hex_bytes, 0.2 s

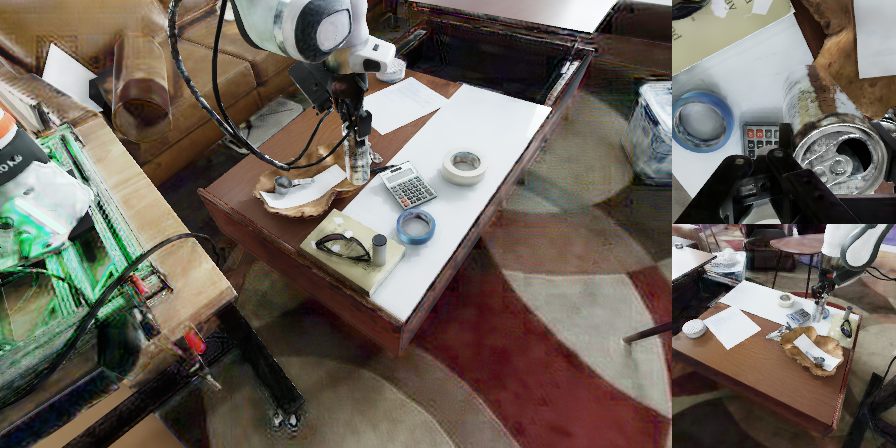R -13 502 643, 2 100 -1, -41 2 91, 54. Camera 725, -8 78 62, 99 11 0

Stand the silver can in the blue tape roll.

6C35947FD80080080061A
